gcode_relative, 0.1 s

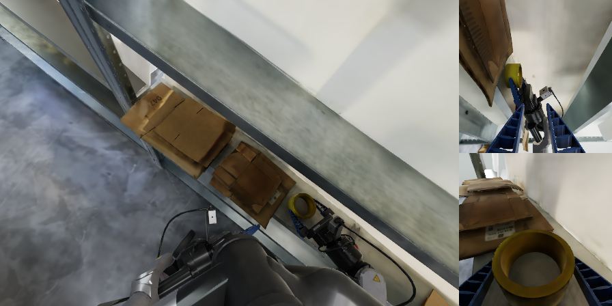R 313 58 22, 36 88 -30, 93 -37 0, 92. L 124 178 102, 91 -41 0, 0 0 100, 32. Camera 8 333 735, 38 8 -92, 59 -79 18

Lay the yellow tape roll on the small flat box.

T1 G91 G1 X-0.4 Y0.1 Z1.7 A0.1 B-0.2 C0.1 S51.1
T2 G91 G1 X0.0 Y0.0 Z0.0 A0.0 B0.0 C0.0 S32.4
